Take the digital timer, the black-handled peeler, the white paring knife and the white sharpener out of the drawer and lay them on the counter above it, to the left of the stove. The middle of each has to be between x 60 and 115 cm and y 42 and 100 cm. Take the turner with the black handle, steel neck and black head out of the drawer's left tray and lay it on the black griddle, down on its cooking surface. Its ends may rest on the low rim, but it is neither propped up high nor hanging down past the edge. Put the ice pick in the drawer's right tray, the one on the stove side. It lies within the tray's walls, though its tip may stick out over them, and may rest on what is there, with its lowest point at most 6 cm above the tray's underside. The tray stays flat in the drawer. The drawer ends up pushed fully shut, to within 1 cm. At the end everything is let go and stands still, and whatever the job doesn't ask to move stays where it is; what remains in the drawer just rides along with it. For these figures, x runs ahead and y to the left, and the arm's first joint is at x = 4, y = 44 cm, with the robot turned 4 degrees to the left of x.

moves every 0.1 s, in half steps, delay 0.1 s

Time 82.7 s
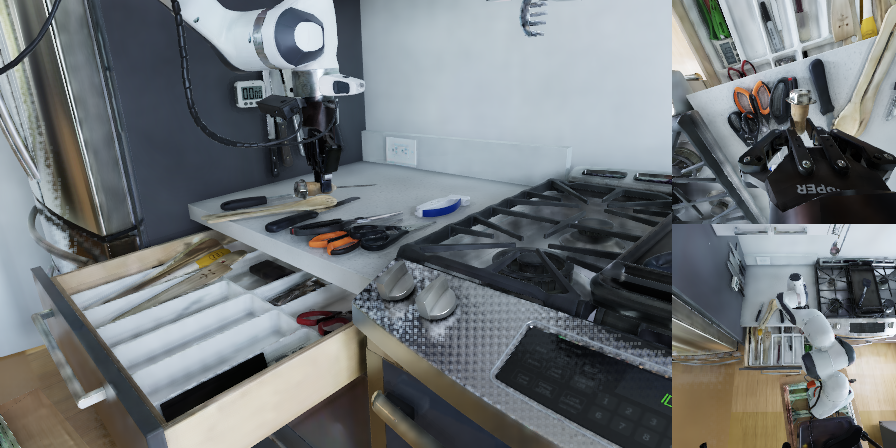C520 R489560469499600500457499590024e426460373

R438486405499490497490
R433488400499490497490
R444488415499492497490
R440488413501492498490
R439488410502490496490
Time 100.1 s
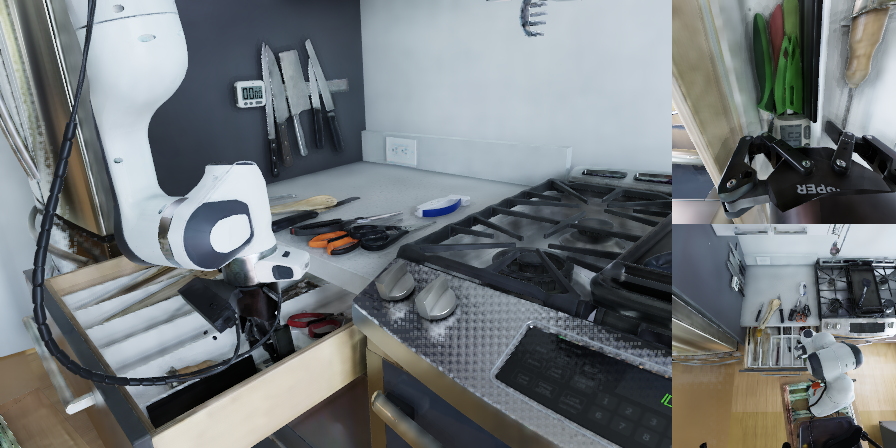C520 R466621406505600495441507581088e428458369

R476488482
R478488486
R478488486
R478488486
R478488486
R478488486
R478488486
R478488486
R478488486
R478488486
R478488486
R478488486500502500500
R476488485501502503500
R475486484503502504500
R474486486504502505500
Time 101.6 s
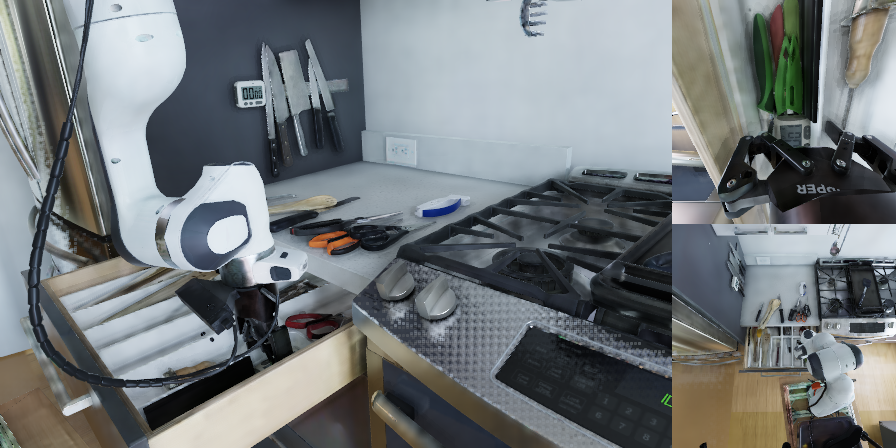C520 R465621406505600496441507581088e428458369

R474486486505502507500
R472486485505502507500
R472486485503500506500
R472488485
R474488486
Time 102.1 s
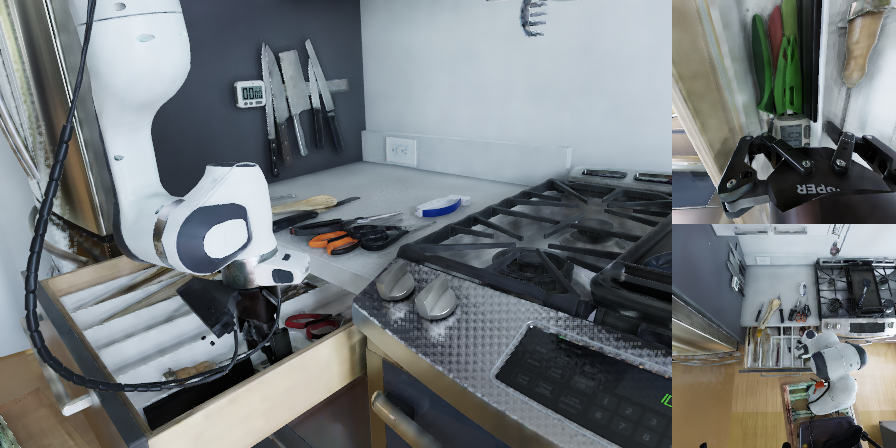C520 R465621406502600499442502581088e431457366

R474488486
R474488486
R474488486
R474488486
R474488486
R474488486
R474488486
R474488486
R474488486
R474488486
R474486486
R472482485
R472482485
R474482486
R474482486
R475482487
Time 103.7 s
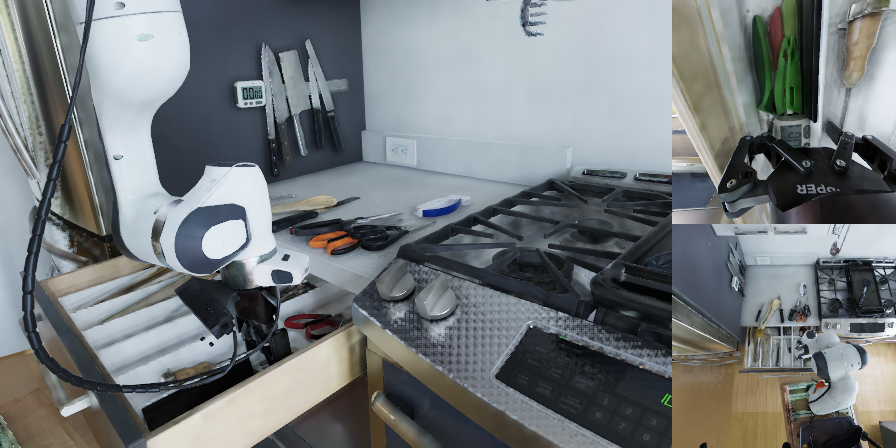C520 R464621405502600499442502581088e431457366

R475482487
R475482487
R475482487
R477482488
R477482488
R477482488
R477482488
R477482488
R477484488
R477484488
R478484486
R478486486
R479486484
R478488481
R476488480
R474488477
R474488477
R472488476
R474488477
R476486480
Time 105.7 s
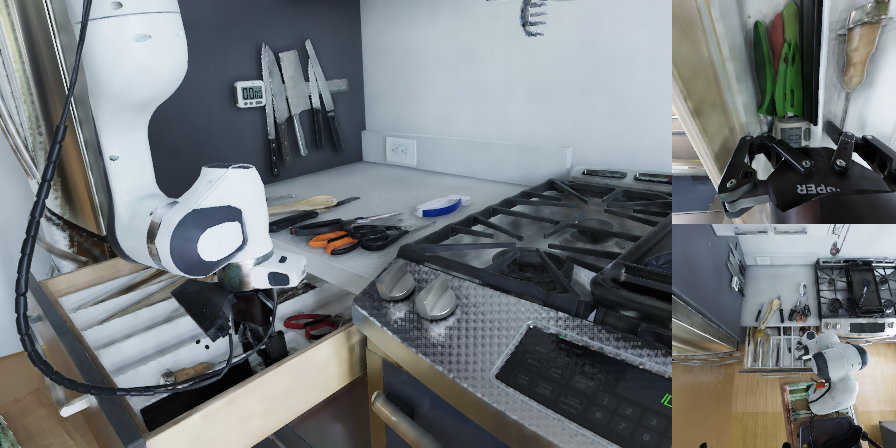C520 R463621404502600499442501581087e431457365

R480486482
R482486483
R483486486
R483486486
R486486488
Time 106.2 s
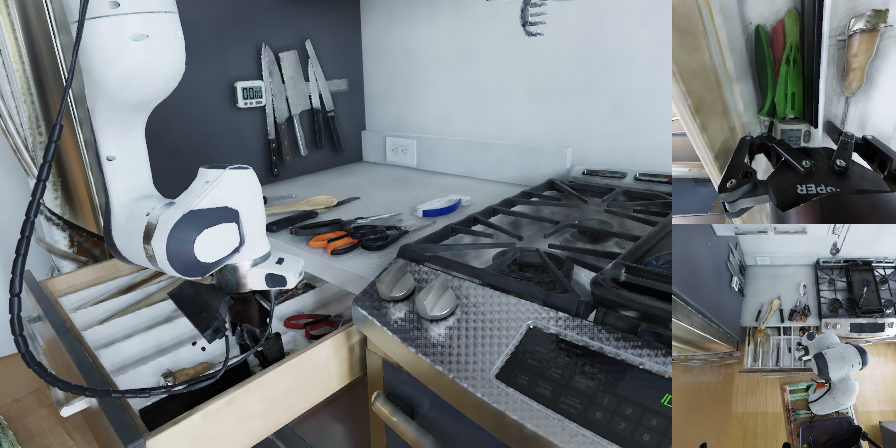C520 R462621403501600499442501581087e431456365

R491486495
R497488501
R503492504
R504494505
R507496504
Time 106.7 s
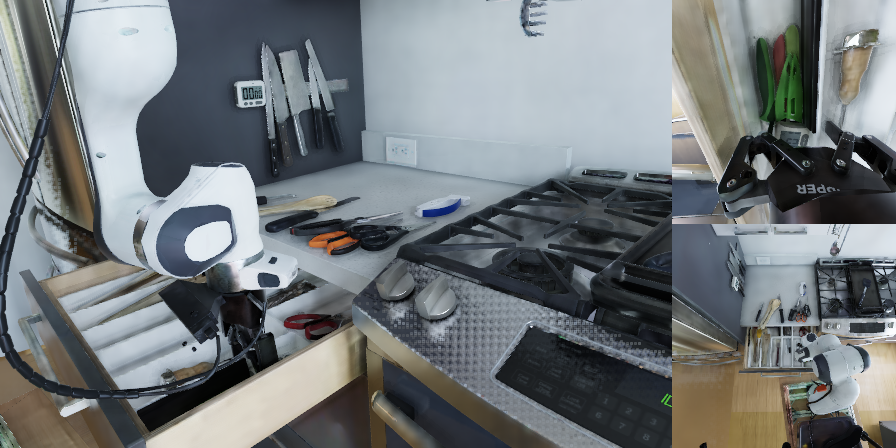C520 R460620401501600499441501581087e429455363

R505498503
R505498503
R504500502
R504500502
R504502500
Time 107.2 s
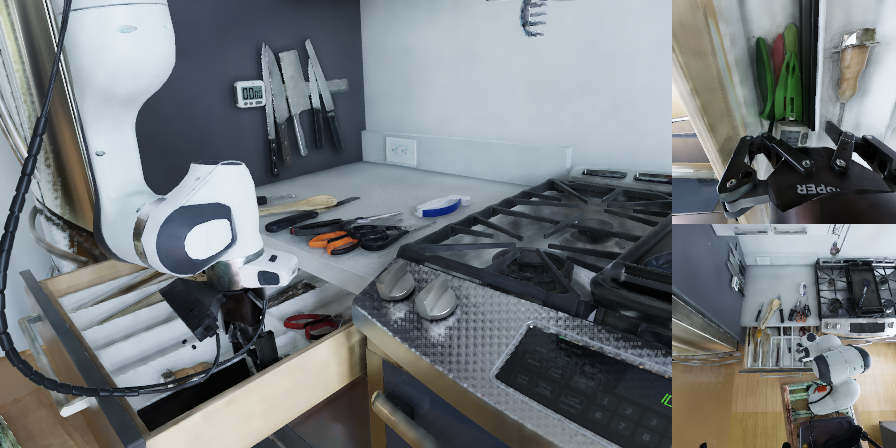C520 R460619402501600499442501581087e429455363

R504502500
R504502500
R504502500
R504502500
R503502499
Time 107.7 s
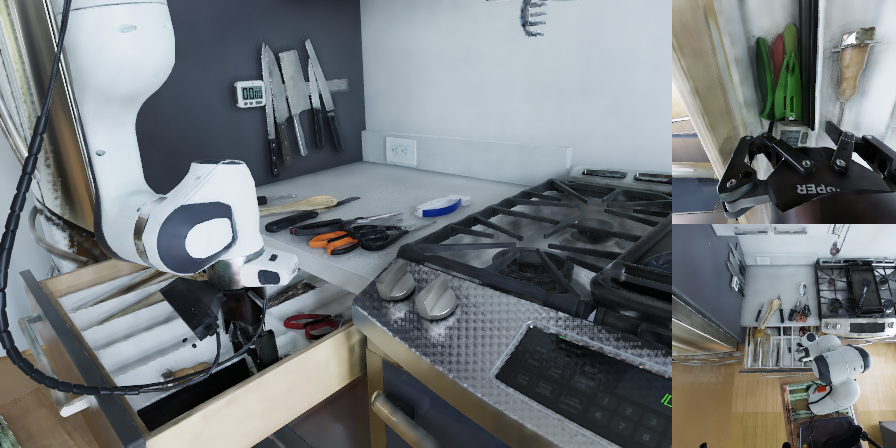C520 R460619402501600499442501581087e429454363

R503504499
R502504496
R502504496
R501506498
R500506500
R500508500
R498510499
R496508498
R493508496
R492508493
R490508493
R490508493
R490508493
R490508493
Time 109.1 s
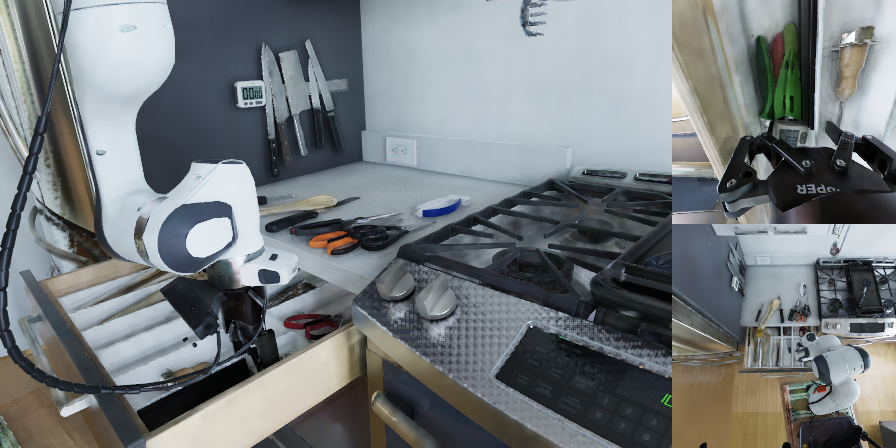C520 R460619402501600499442502581087e429455363

R490508493
R490506493
R494504494
R496502498
hold
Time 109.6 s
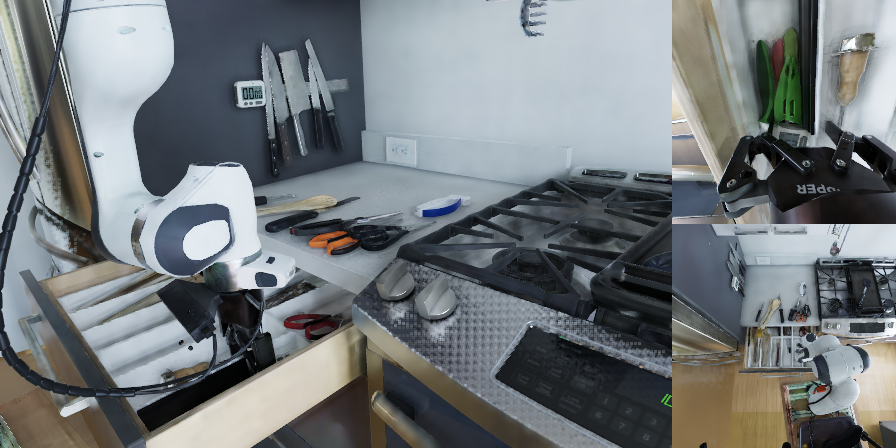C520 R459620401501600498442502581087e429455363

hold
hold
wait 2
R503490499
R504478497
R505456498
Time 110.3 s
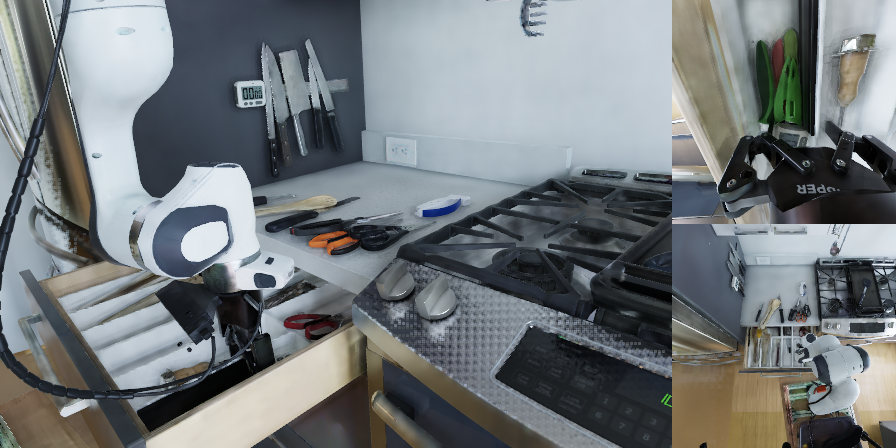C520 R459620401501600499442502581087e428454363

R506434501
R515424510496500498500
R522422514495500497500
R530430521491502495500
R539440525491502495500
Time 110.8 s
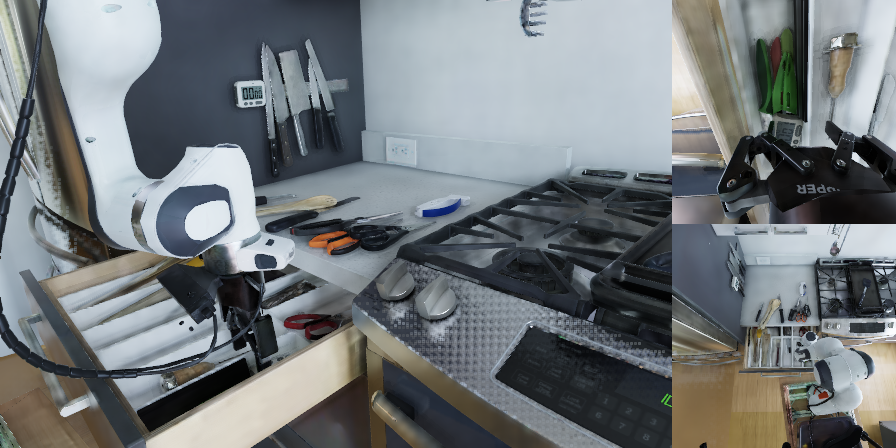C520 R460613404503600499442503581087e425451359

R532458517494546494500
R524472506498588495500
R515482497500620496500
R509486491502636496500
R508488493502642496500
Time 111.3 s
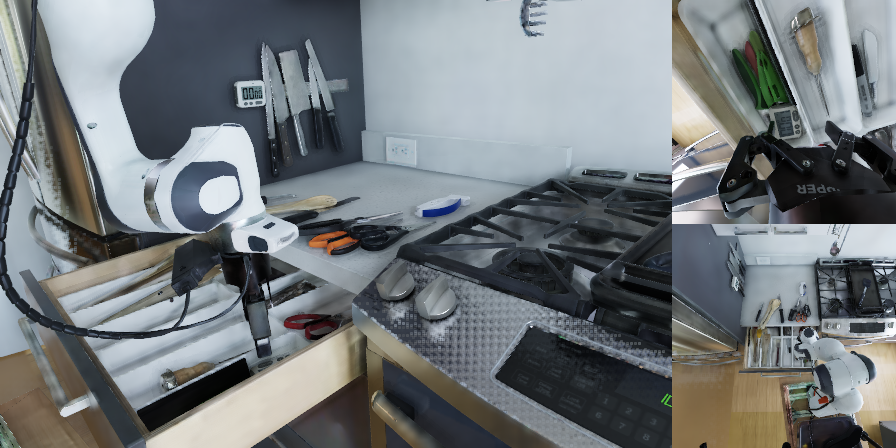C520 R464608407506600497480504598087e421449357

R508488493505646496500
R506488494505648496500
R506490494504648497500
R509492487503612499500
R518496480502576501500
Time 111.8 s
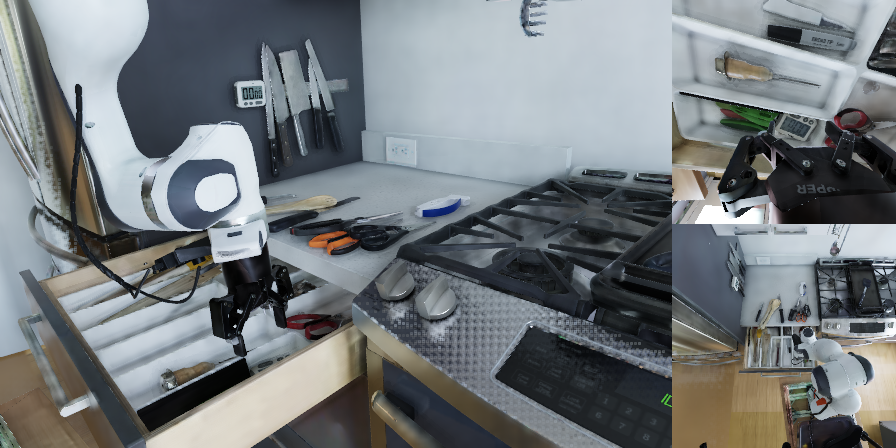C520 R464607407507600496566498575087e419449358

R525498470499554502500
R532502463499544502500
R529504463499540502500
R524508465499536502500
R517516473499526502500
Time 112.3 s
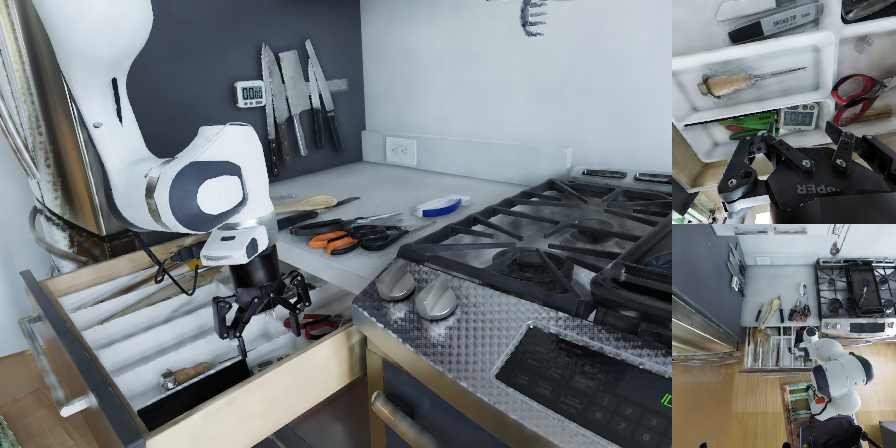C520 R468608403507600495587497549087e420450359

R513522480501516503500
R510526485501510503500
R508526489501506503500
R509524491
R510522494
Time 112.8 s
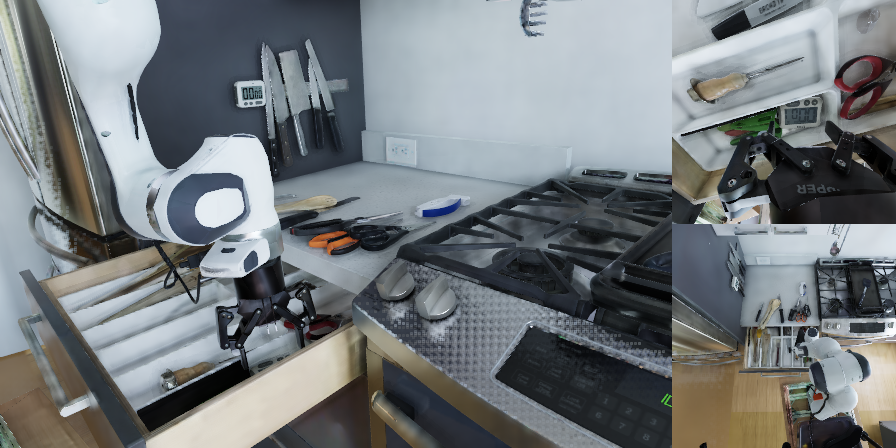C520 R469611400506600495591497540087e421451362

R511520497
R510520499
R512514499
R513508500
R513502500
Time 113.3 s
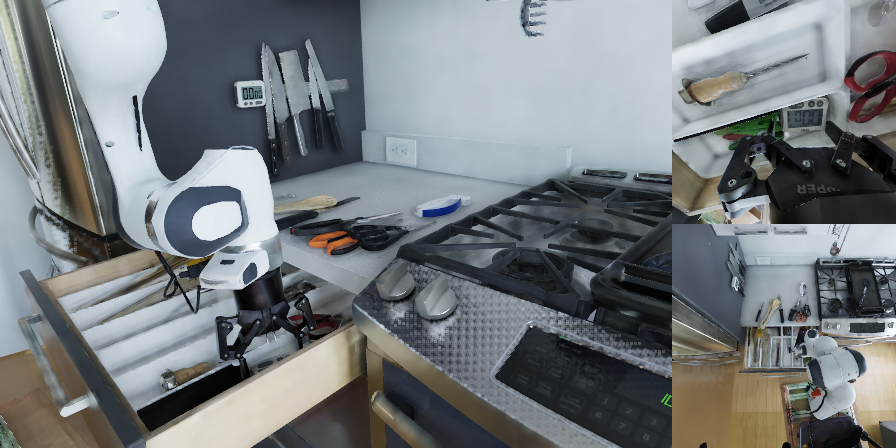C520 R469615400506600495592497540087e422453365

R512500502
R512498502
R511498501
R507500499
hold
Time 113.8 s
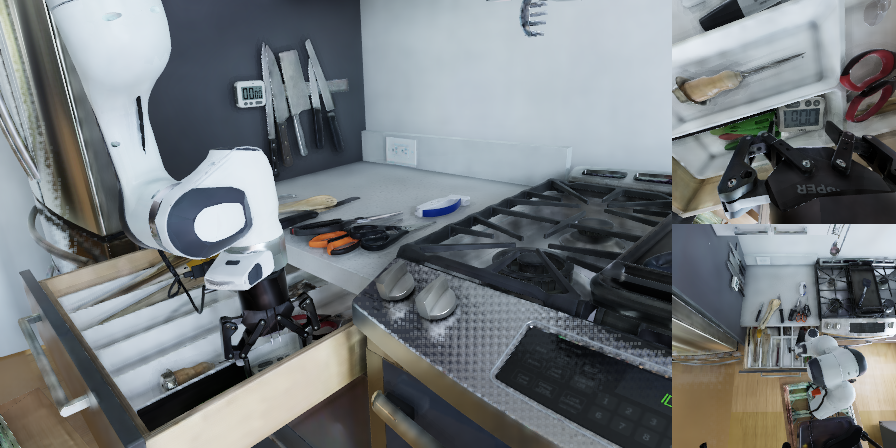C520 R470615400506600496591497540087e423454365

hold
R494500499
R496500500
hold
hold
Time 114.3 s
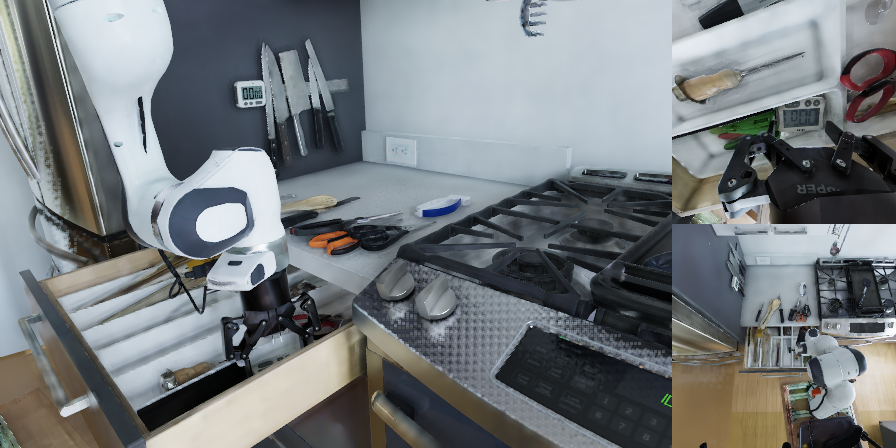C520 R470615400505600495591497541087e424454365

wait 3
R499502502500498500500
R500506504
R500512504500496500500
R502518505
R504518502
R506520501
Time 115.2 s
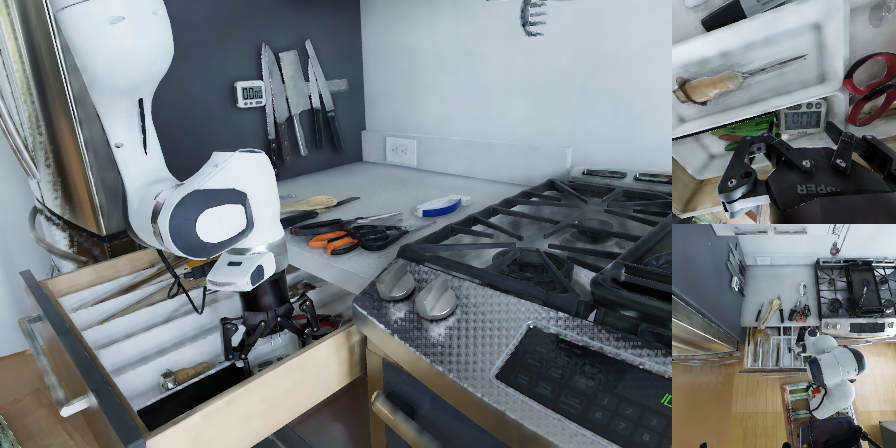C520 R469616401504600495591498542087e424454366

R507520499
R508518502
R508514502
R510510503
R508508502
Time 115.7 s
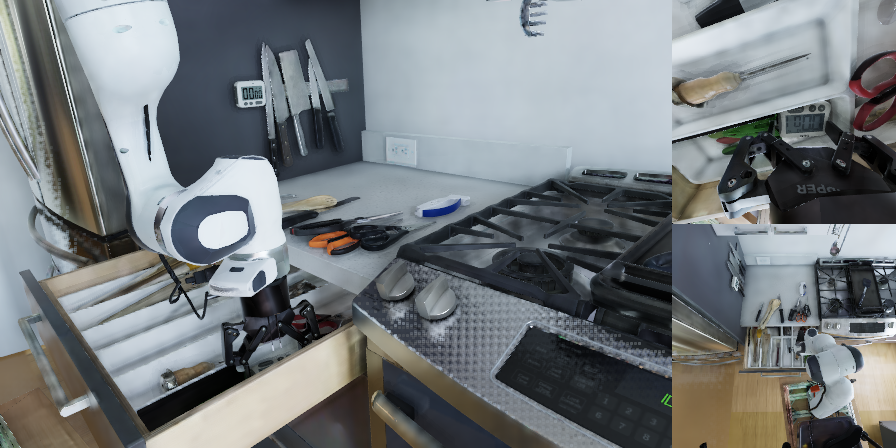C520 R469618401503600494591499542087e425456368

R507508499
R507508499
R507508499
R505508498
R504506497
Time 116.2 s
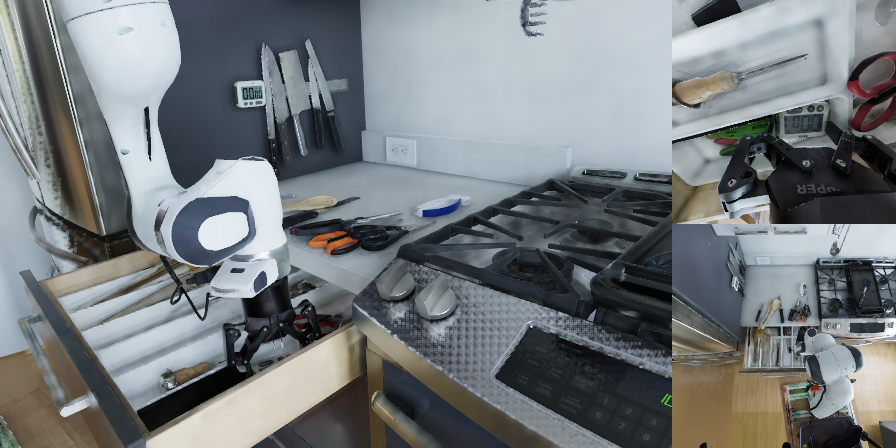C520 R470619401504600495591498542087e425456368

R501504498
R501504498
R499504497
R499504497
R499504497
R499504497
R499504497
R499504497
R499504497
R499504497
R499504497
R499506497
R499506497
R499506497
R499506497498500499460
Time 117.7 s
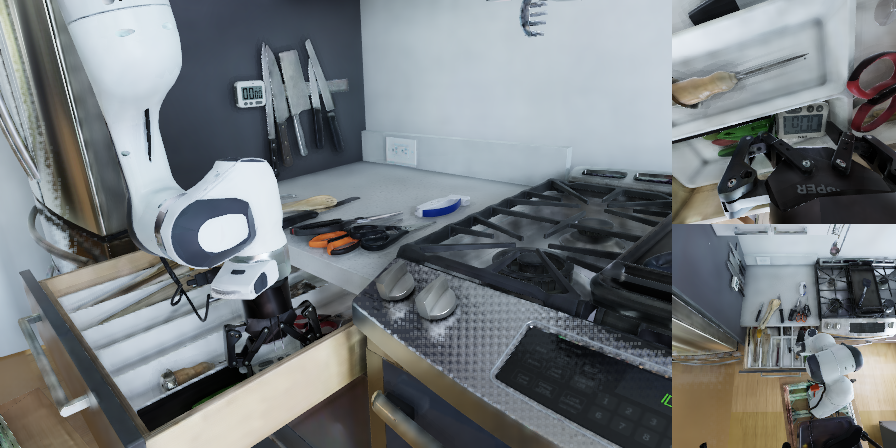C520 R470619401505600495591498542087e426457368

R499506497498500499460
R500508496498500499460
R498506495497500501460
R497506494497500501460
R497506494497500501460
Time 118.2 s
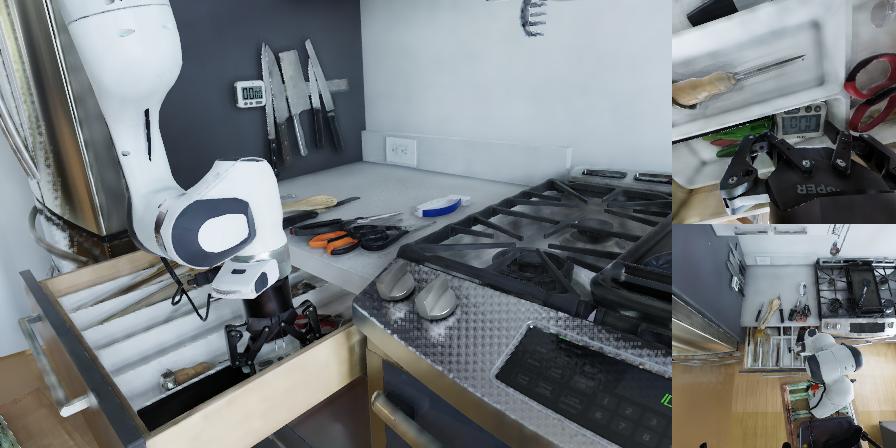C520 R471619402505600496590497542083e426457368

R497506494
R497506494
R497506494
R497506494
R497506494
R497506494
R497506494
R497506494
R497506494
R497506494
R497506494
R497506494
R497506494
R497506494
R497506494
R497506494
R497506494
R498488492
R500470491
R500452491
R499434490
R490406493
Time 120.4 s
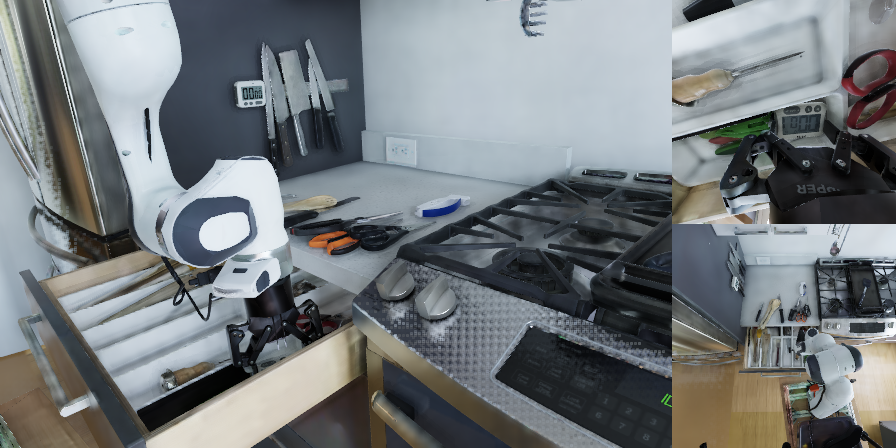C520 R472618401506600495590496543078e425456367

R482382495500502504460
R474350497501502503460
R500500500500500500460
R500500500500500500460
R500532491497500501460
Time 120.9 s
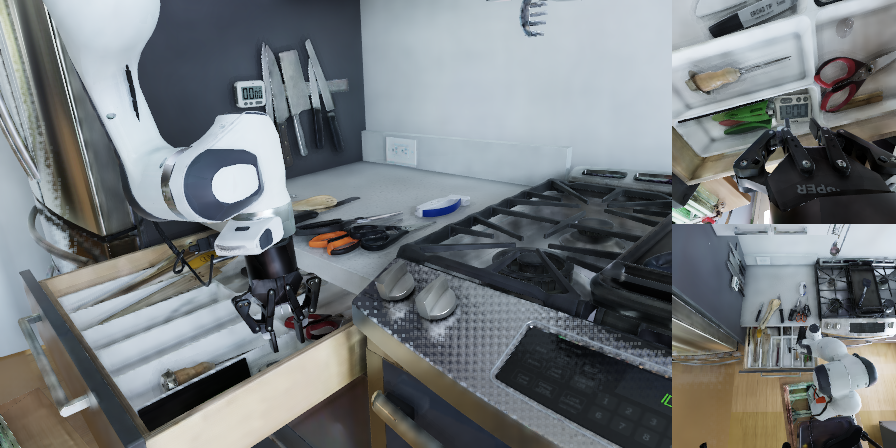C520 R475604402507600495590496544035e420449357

R502532492496500500469
R501514498498500499479
R502498505500500500488
R501488510
R500486509
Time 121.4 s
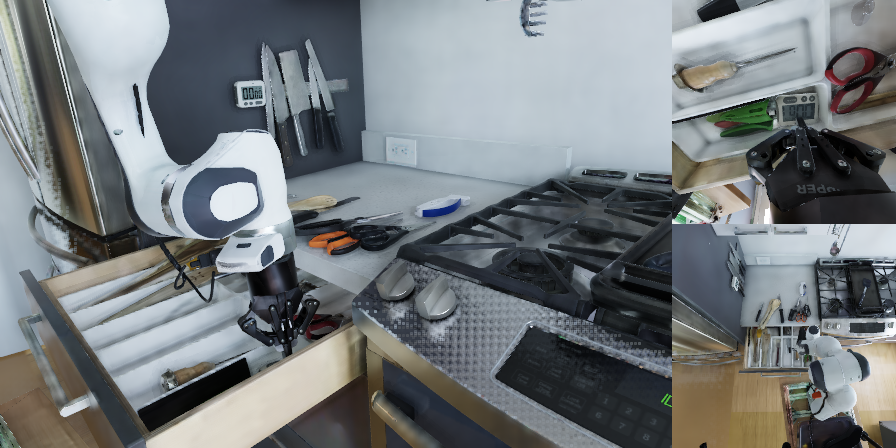C520 R475610400507599493589497544000e421452362

R499486506
R495490502
R493490501
R492492498
R492492498
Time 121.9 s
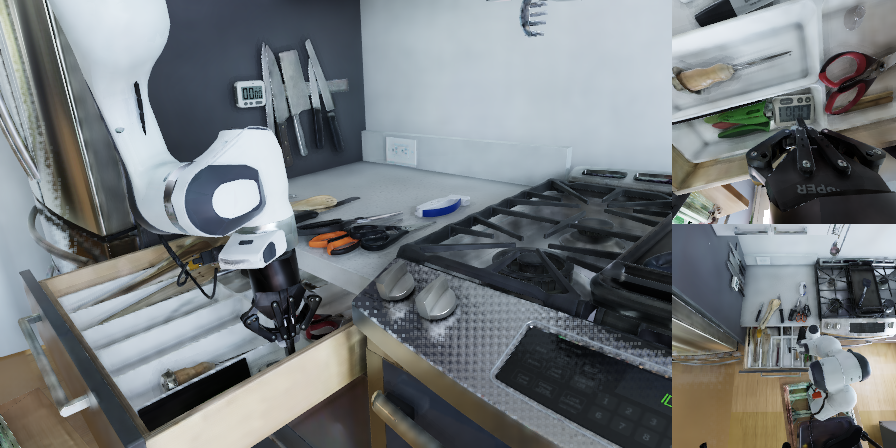C520 R475609401508599493589496544000e421451362

R493496496
R495498497
R496500495
R496502495
R497502496
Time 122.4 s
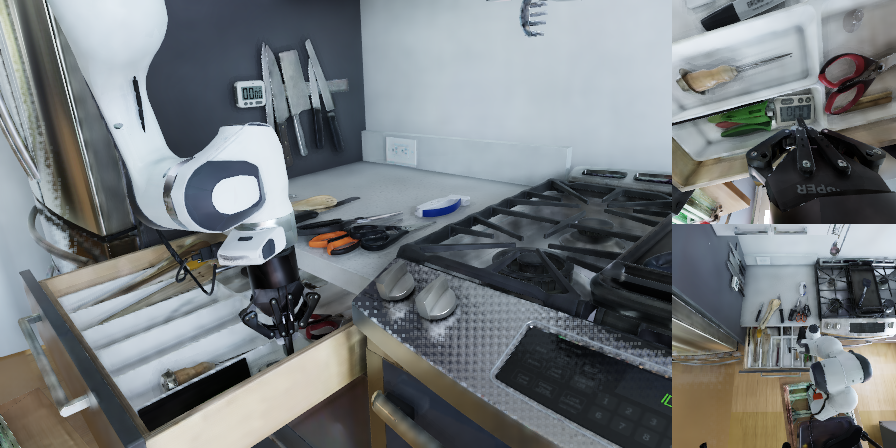C520 R475608402507600493590497544000e421451361

hold
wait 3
R503508504502498496500
R504514505505496496500
R505522507506494494500
R507528508508494493500
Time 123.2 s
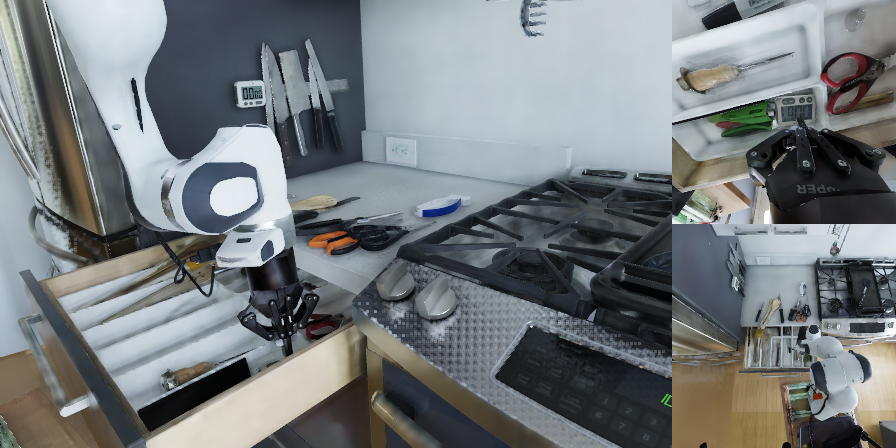C520 R474608401507600494589496545000e421451361

R509526505506496494500
R511528501
R512528499
R512528502
R512530502
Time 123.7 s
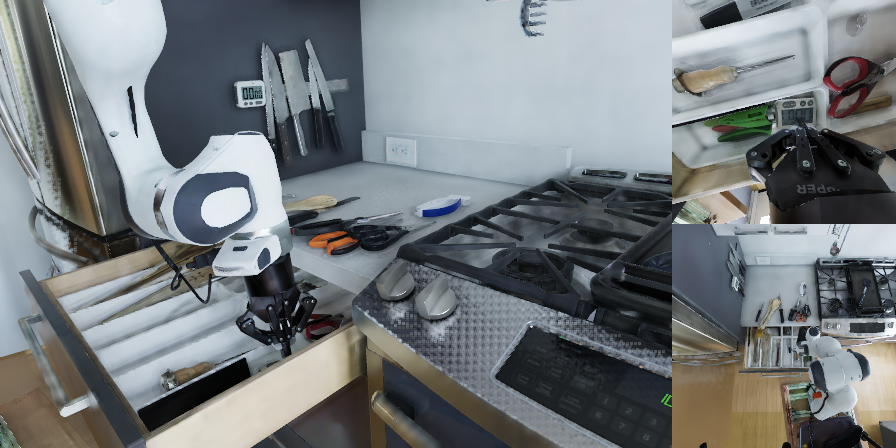C520 R474610402509600497589493546000e422452362

R512530502
R512530502
R512526504
R513524505
R513520505
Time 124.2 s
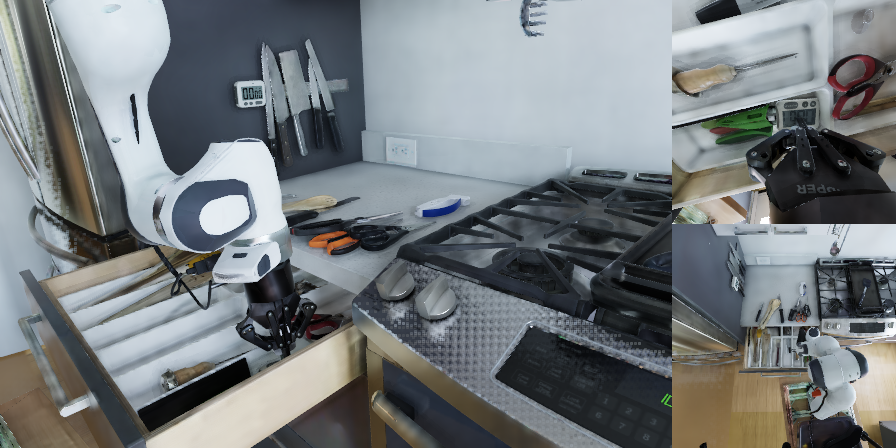C520 R474612401509600497589493546000e422453364

R515518506
R515516506
R514516508
R512516507
R509514505
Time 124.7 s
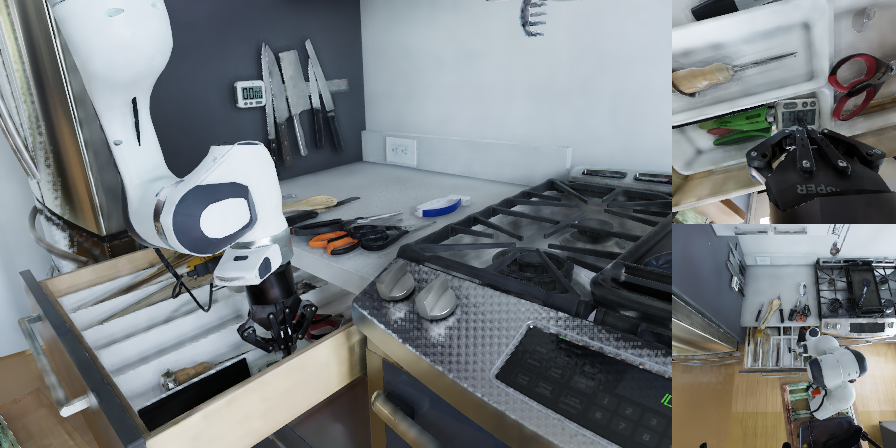C520 R474613402510600498588493546000e423454365

R507508504
R504504502
hold
hold
hold
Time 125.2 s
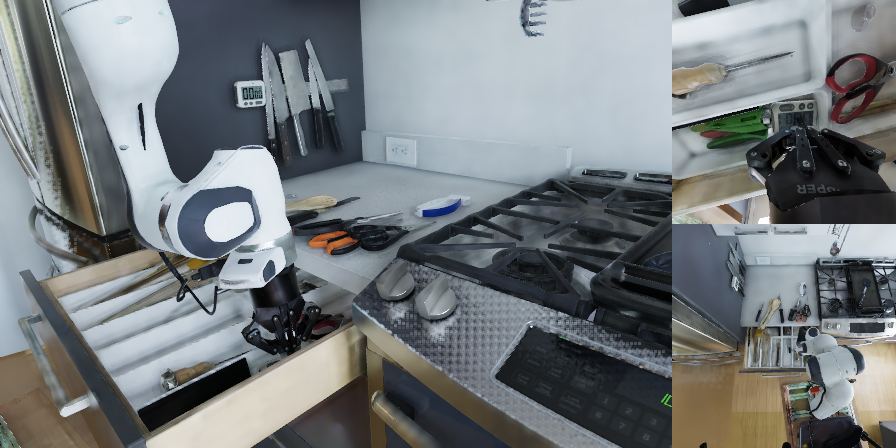C520 R476615402510599498588492546000e424455367

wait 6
R497502496
R497504496
R497504496
R497504496
R497504496499500502514
R497504496499500502509
R496504495497500501515
R490506493497500501506
R490506493497500501516
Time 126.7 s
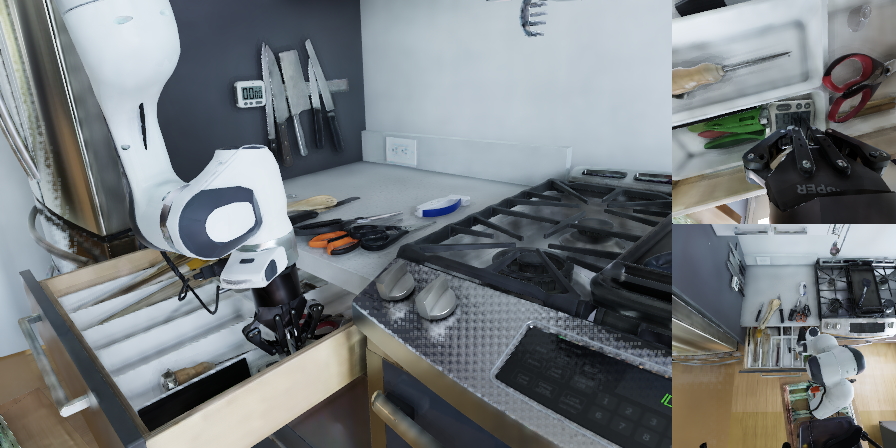C520 R476614403511599498588491546014e424455367

R489508492496500503509
R489508492496500503516
R487508491496500503509
R487508491496500503507
R487508491
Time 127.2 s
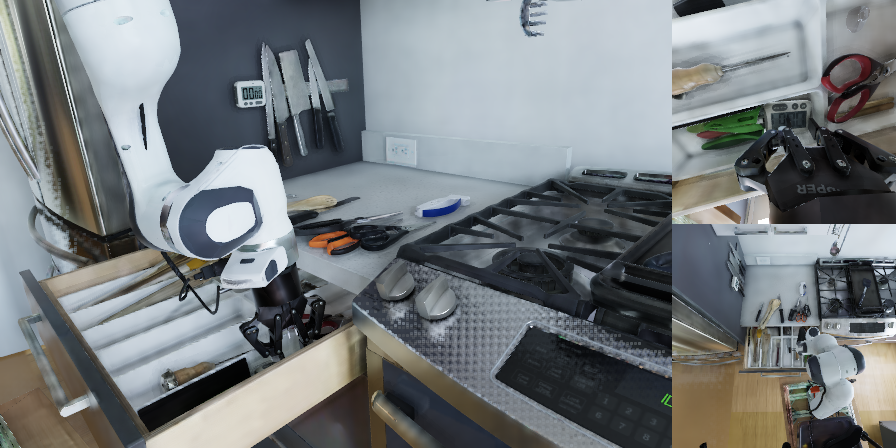C520 R477614403511599499588491546035e424455367

R487506491
R487506491
R487506491
R487506491
R487506491
R487506491
R487506491
R487506491
R487506491
R487506491
R487506491
R485506490
R483506489
R483508486
R481508485
R479508484496500503506
R477508483496500503506
R476508482496500503507
R476508482
R476506482
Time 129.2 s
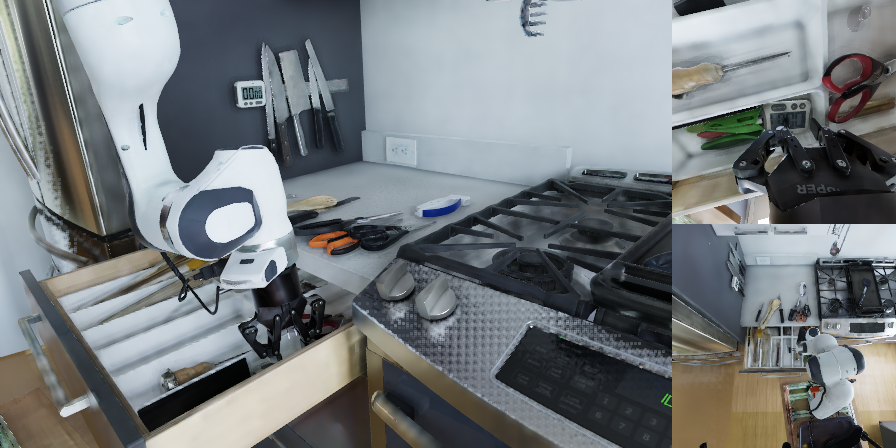C520 R476615403511599498588491546043e424455367

R476506482
R477506483
R477506483
R477506483
R477506483
R477506483
R477506483
R477506483
R477506483
R477506483
R477506483
R477506483
R477506483
R479504484
R479504484497500501505
R479502484497500501505
R479502484497500501507
R481500485
